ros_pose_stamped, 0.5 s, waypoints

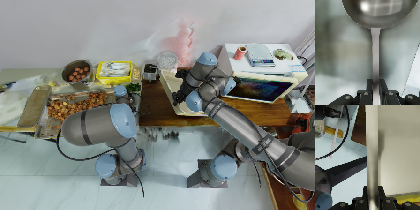R 318 -68 309, -14 36 -92, 32 -86 -39, 15. L 409 265 13, 5 0 -100, 8 -100 0, 13. Camera -142 21 1046, 52 2 -85, 2 -100 -1
right_pose: {position: {x: 0.3177, y: -0.0680, z: 0.3092}, orientation: {x: -0.965, y: -0.172, z: 0.037, w: 0.195}}
right_gripper: {position: 0.0154}
left_pose: {position: {x: 0.4086, y: 0.2653, z: 0.0133}, orientation: {x: -0.999, y: -0.039, z: -0.026, w: 0.001}}
left_gripper: {position: 0.0133}

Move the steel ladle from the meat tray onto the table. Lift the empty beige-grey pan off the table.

right_pose: {position: {x: 0.3177, y: -0.0680, z: 0.3091}, orientation: {x: -0.965, y: -0.171, z: 0.037, w: 0.195}}
right_gripper: {position: 0.0000}
left_pose: {position: {x: 0.4089, y: 0.2654, z: 0.0090}, orientation: {x: -0.999, y: -0.039, z: -0.024, w: 0.000}}
left_gripper: {position: 0.0003}
